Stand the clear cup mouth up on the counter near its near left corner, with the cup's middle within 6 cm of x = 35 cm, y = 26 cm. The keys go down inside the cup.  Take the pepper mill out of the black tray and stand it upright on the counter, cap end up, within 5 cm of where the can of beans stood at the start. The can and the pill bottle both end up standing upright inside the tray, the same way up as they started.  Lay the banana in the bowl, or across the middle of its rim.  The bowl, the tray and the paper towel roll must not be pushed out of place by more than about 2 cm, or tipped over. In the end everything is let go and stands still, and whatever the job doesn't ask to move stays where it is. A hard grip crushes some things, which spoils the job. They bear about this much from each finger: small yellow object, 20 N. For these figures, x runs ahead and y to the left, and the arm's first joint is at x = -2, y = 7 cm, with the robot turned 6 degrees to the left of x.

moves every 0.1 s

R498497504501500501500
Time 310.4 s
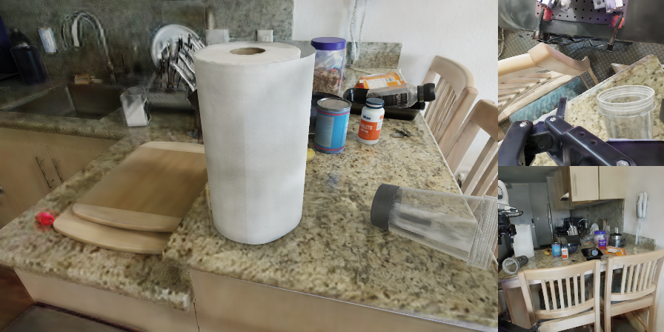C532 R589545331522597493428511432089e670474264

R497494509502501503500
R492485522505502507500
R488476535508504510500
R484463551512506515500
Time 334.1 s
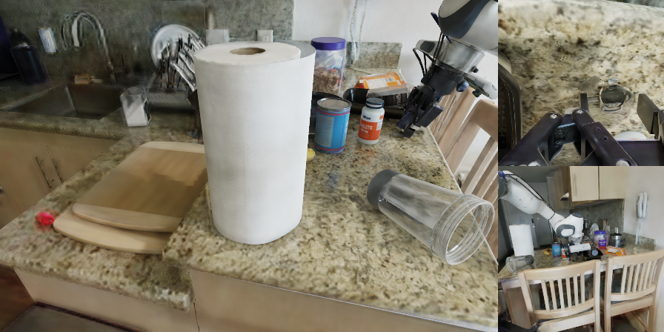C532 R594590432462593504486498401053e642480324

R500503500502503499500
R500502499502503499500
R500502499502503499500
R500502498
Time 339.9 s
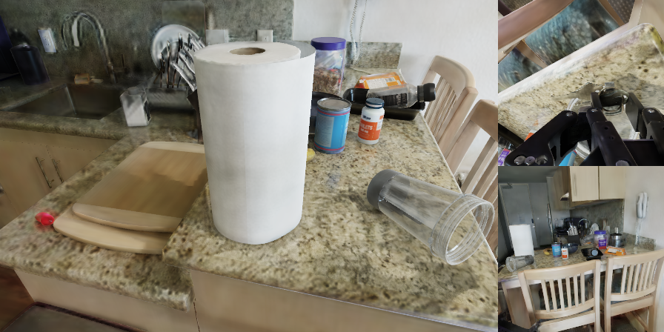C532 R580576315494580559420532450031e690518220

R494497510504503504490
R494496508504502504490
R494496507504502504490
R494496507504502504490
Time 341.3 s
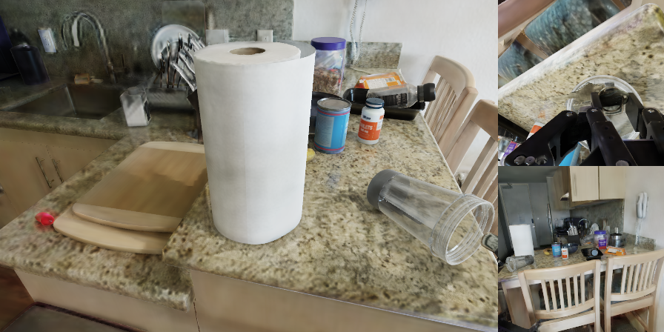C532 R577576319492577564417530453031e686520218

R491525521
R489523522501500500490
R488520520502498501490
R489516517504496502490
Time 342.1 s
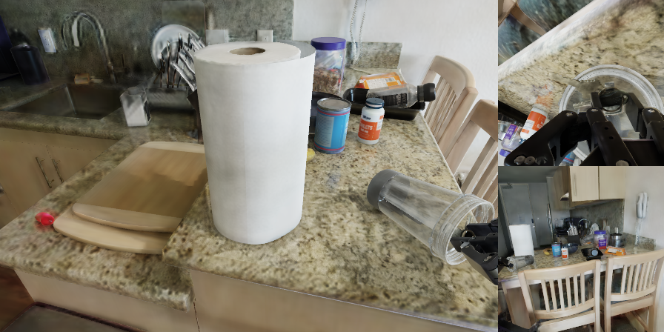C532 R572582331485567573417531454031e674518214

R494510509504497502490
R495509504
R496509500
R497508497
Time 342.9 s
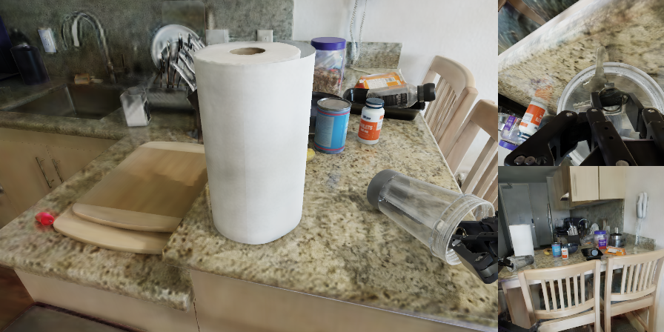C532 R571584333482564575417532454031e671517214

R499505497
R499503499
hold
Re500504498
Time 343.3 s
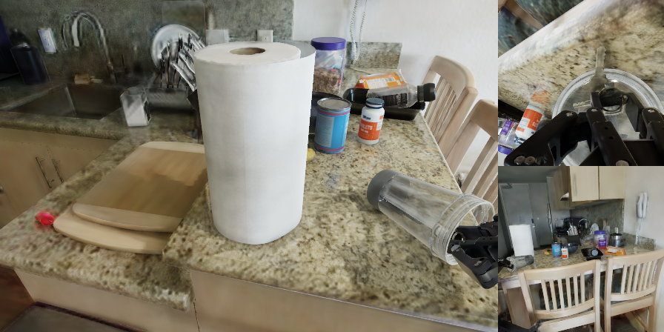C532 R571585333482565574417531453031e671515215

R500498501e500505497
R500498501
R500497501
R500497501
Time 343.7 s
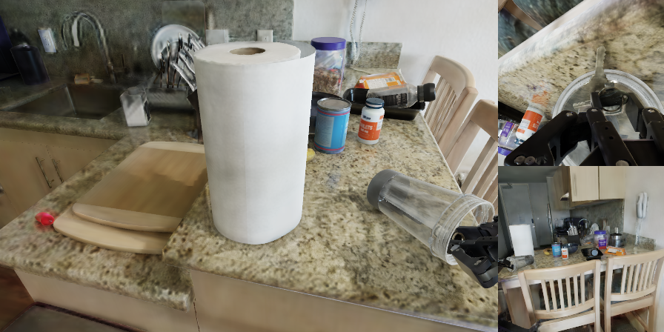C532 R571585333482566573417530453031e671515215

R500497501
R500497501
R500497500
R500498500
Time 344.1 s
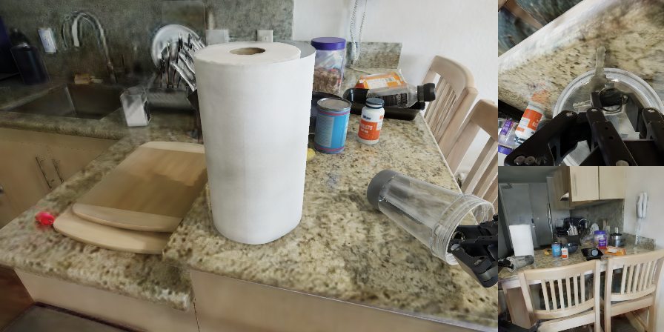C532 R571585333482565574417531453031e671516214

hold
hold
hold
hold
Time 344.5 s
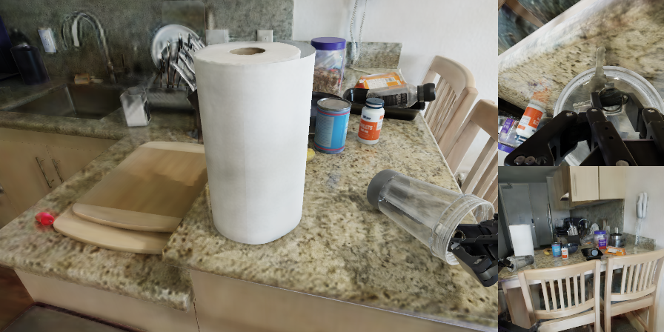C532 R571584333482565574417531453031e671517214

hold
hold
hold
hold
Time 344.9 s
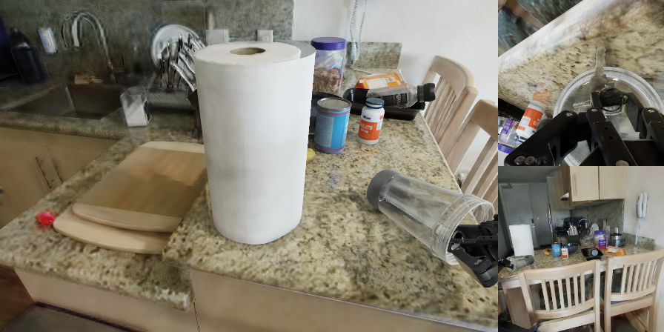C532 R571585333482565574417531453031e671517214

R500500500500500500514
R500500500500500500508
R500500500500500500508
hold
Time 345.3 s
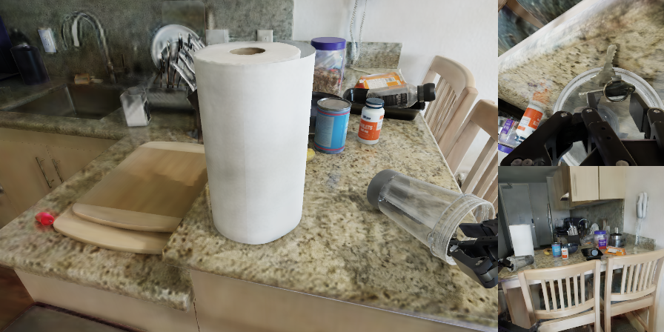C532 R571585333482565574417531453038e671517214

hold
hold
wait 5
R501495497498501499500
R502491495496501498500
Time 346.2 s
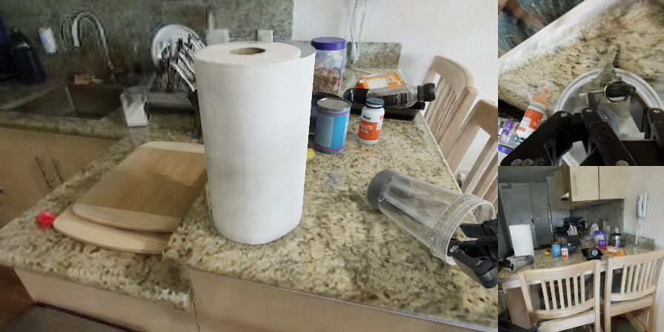C532 R571585333483566574417531453038e671517214

R506490485492503496500
R509490476488504494500
R509492472487504494500
R507493472487503496500
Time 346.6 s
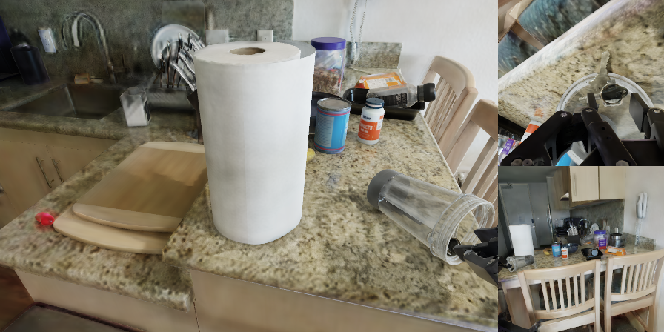C532 R573583327490575566416529454038e674517215

R497494477488503504500e513498505
R488494481489504511500e509496505
R481495484490504517500
R479496485490505519500
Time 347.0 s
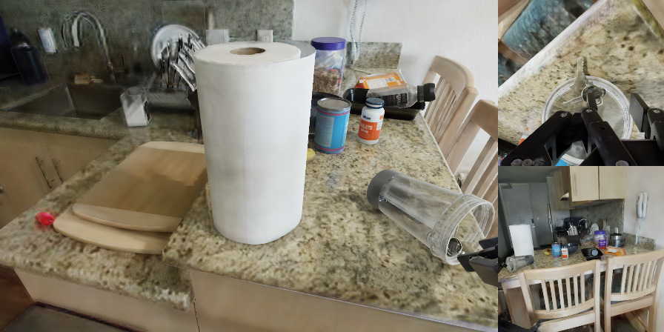C532 R569581321484581557413516454038e677517216

R482497488493504517500
R487498491495503514500
R493500495497502509500
R497501497498502506500e505496504
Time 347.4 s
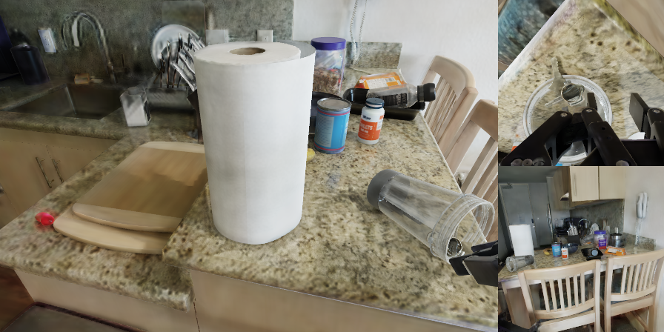C532 R565580318476581554411504455038e678517216

R500502500498502504500e504496503
R501502501499501503500
R502502501
R502502502
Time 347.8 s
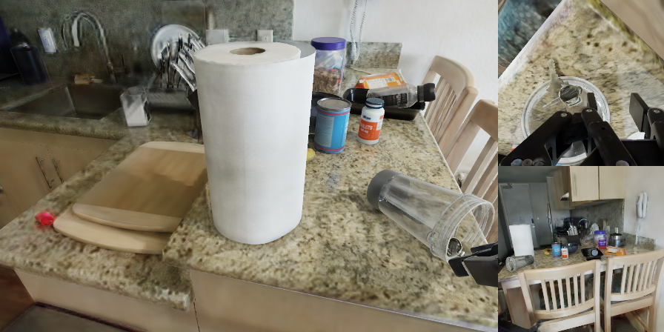C532 R565580318475581553410502456038e678517216

R502502501
R502502501
R501502499
R500502499
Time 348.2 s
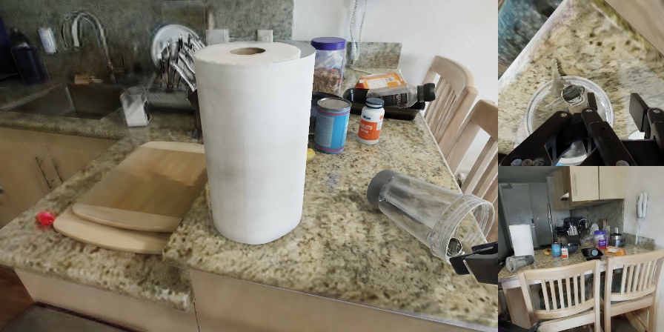C532 R565580318475580554410501456038e679516216

R499502499
hold
hold
hold
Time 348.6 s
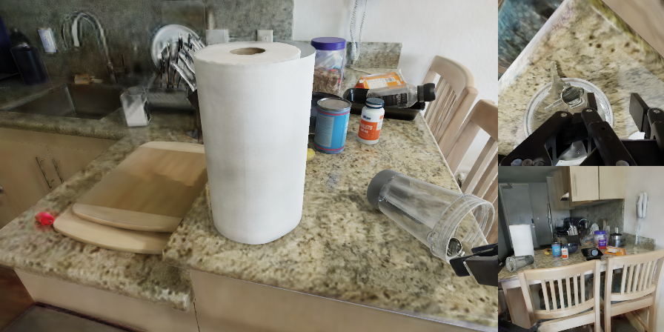C532 R565580318474581553410501456038e679516217

hold
hold
hold
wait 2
R496501506
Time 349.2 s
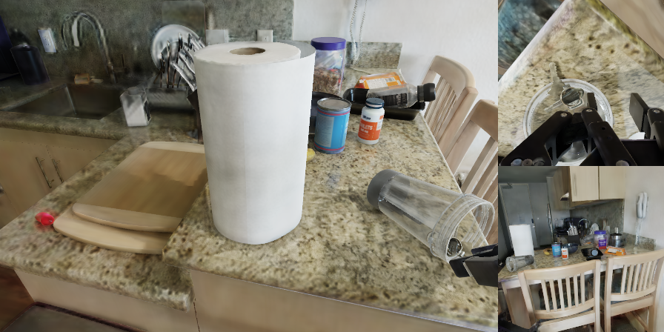C532 R565580318474581553410500456038e678515217

R492503511
R489506518
R487509523
R487511522
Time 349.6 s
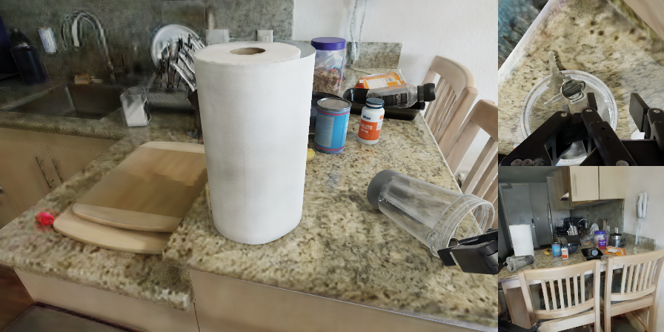C532 R564581323474580554410499457038e673511217

R487511519e458483503
R489509510e470490501
R491506504
R494503500
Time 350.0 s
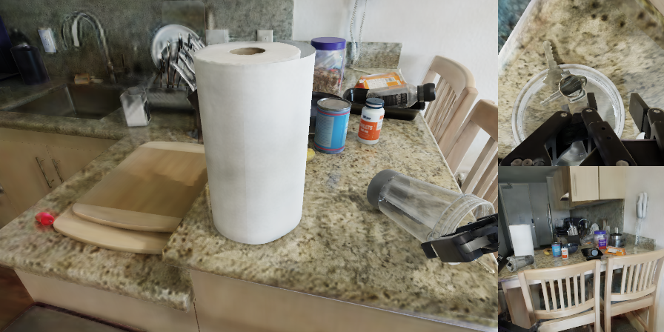C532 R562583328475581553409499458038e665507218

R495502498
R497501498
R497501498
R498501499
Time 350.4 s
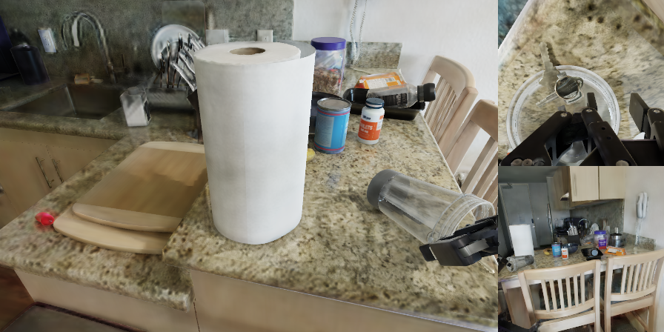C532 R561583327474581553410500456038e664507218

hold
R500499502
R500499502
R500498502
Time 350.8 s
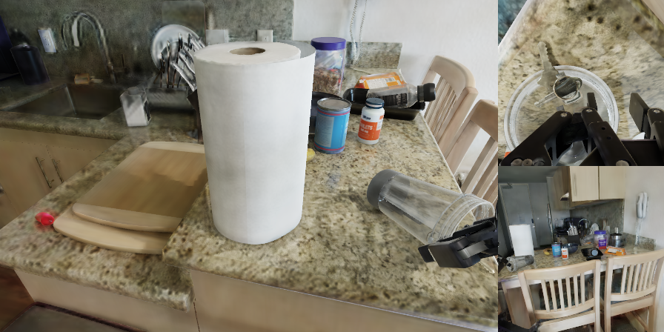C532 R560584327474581553410501456038e664507218

hold
hold
hold
hold
R501499500500501500462
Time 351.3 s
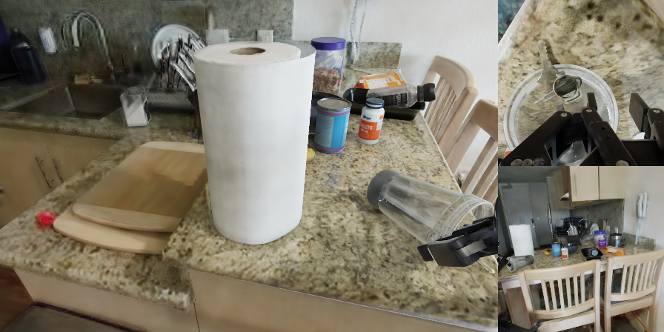C532 R560583327474581553410500456037e664507218

R501499500500501500462
R501500500500501500465
R501500500500501500475
R501500500500501500485
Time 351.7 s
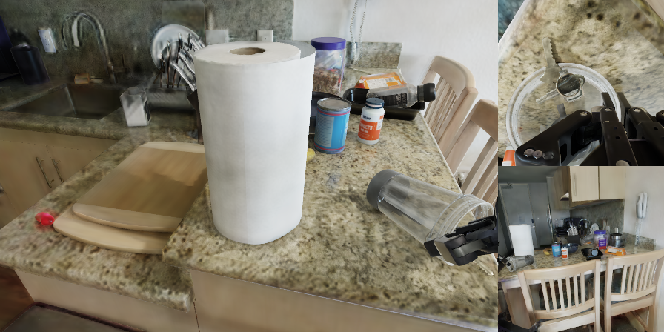C532 R560583327474581553410501456010e664508218

R501501500500501500491
R501501500500501500491
R501501500500501500491
hold
hold
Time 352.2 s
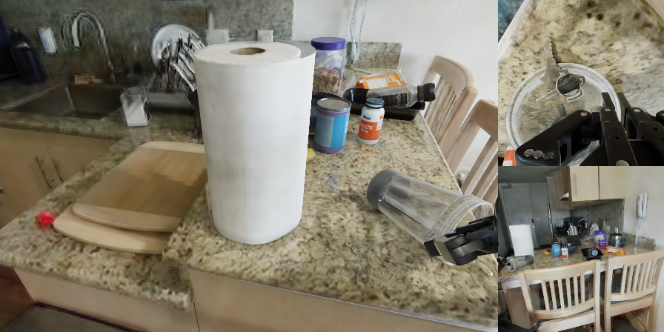C532 R560583327474581553410500456010e664508218

hold
hold
R501492499
R501484499
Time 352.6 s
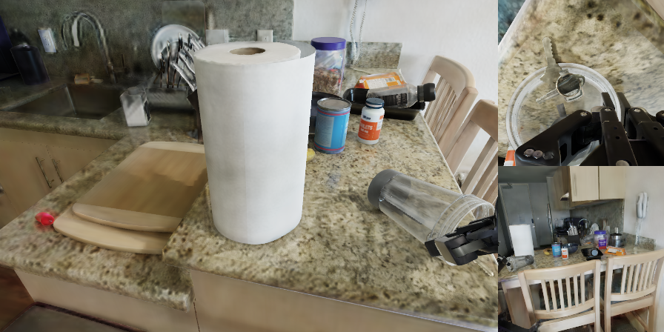C532 R561583327475581553410500457010e664508217

R502467501494500497491
R502451503489500495491
R502447506482500492491
R502450509477501490491
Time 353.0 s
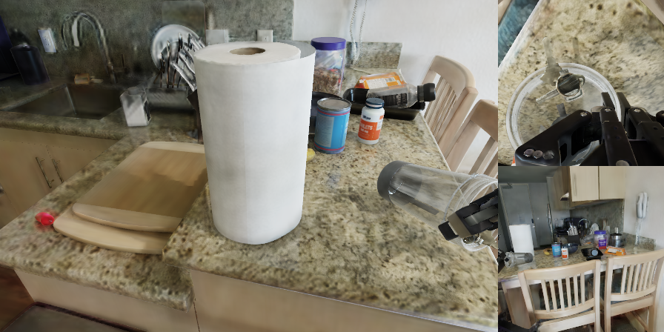C532 R563573326481588543409500460010e663507218

R502458512473501488491
R501464514471501488491
R499468515468501488491
R498470515467501488491
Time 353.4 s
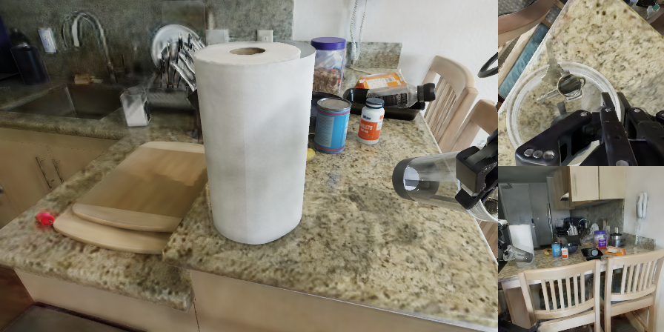C532 R566562328494598519407502464010e651497227

R497470516466501488491
R497470516465500489491
R496470518465501490491
R496470519465501490491
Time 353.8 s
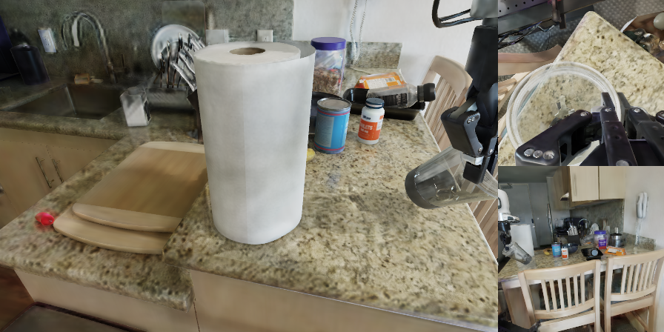C532 R567555330506599487406502466010e641482247

R493476520468502491491
R488482520471502491491
R480489515470502491491
R474493511468502491491
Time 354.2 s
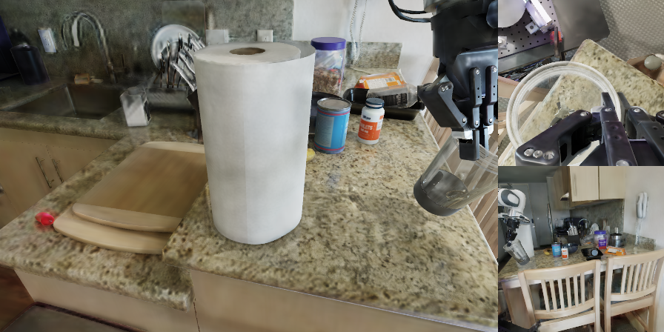C532 R565550332514591460405501469010e638473275

R469495507467502491491
R468495507467503491491
R472506508472503493491
R478518508478502494491
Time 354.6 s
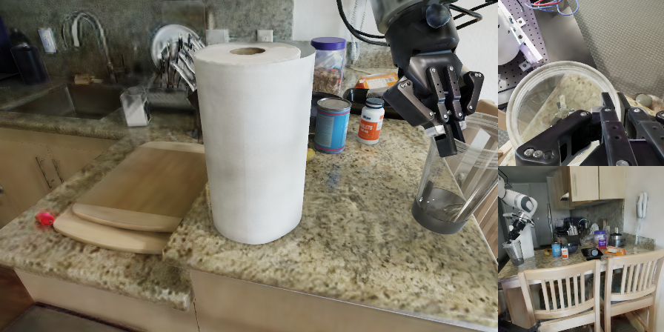C532 R558549332518575437404499472010e639474306

R485524506486500496491
R491524503492499496491
R494520501497499497491
R494517502
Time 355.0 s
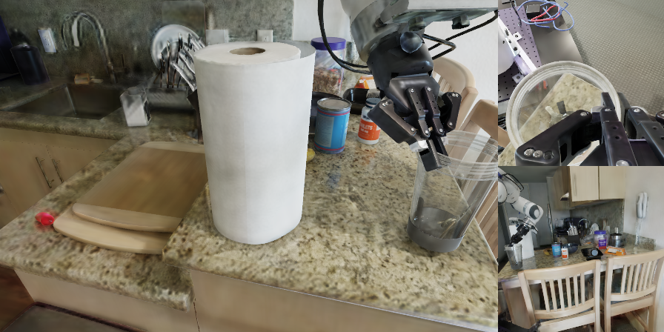C532 R557554333519567429404498472010e639478319

R495514502
R495513503
R495512503
R496512504
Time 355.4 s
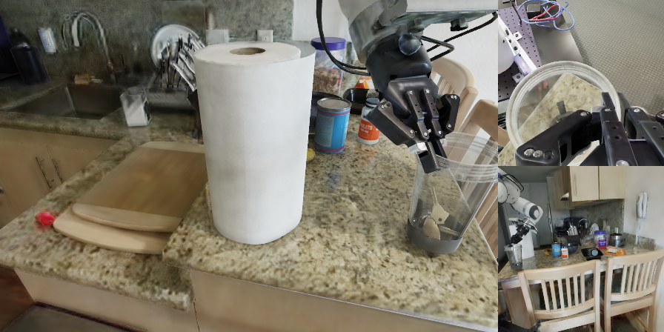C532 R556554333520567429404498472010e639478320

R496512504
R496512504
R496510502
R497507502
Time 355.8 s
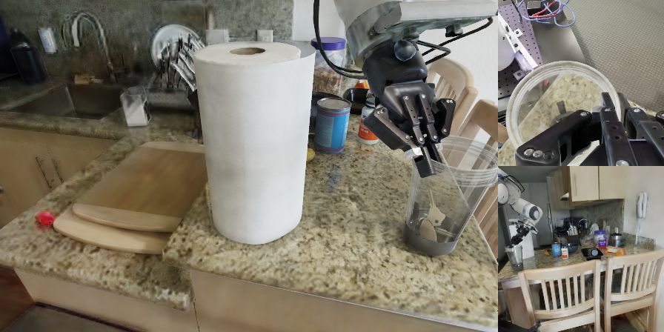C532 R556557333521568430404500472010e638479321

R499504502
R500501502
hold
hold
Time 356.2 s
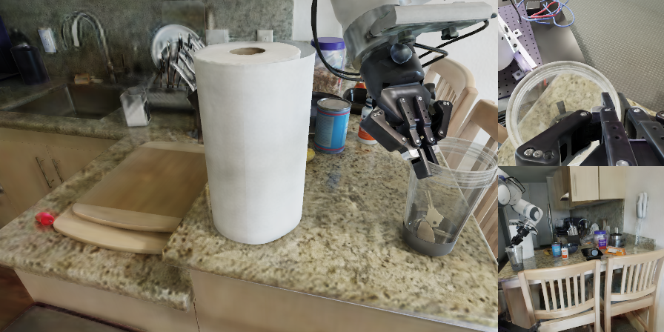C532 R555557333520568430404500472010e638480322

hold
hold
R501500500500499500523
R501500500500499500523
R501500500500499500523
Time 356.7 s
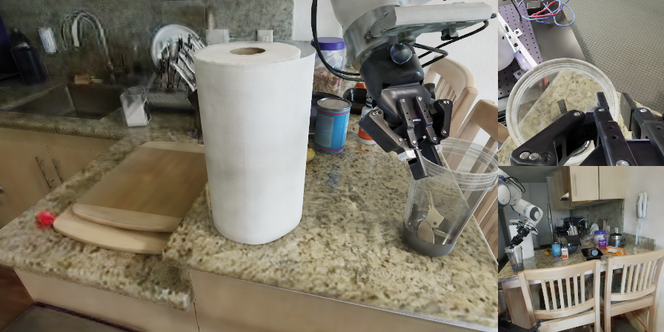C532 R555557334521568430404500472024e638480322

R500500499499500500513
hold
hold
hold
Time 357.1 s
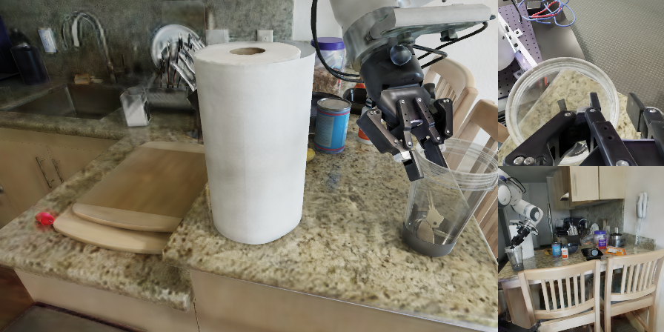C532 R555558334521568430404500472033e638480322

R500498499
R500498499
R500498499
R500498499
R500498499
R499491502
R499484505
R496475517502498501500
R494469528504497501500
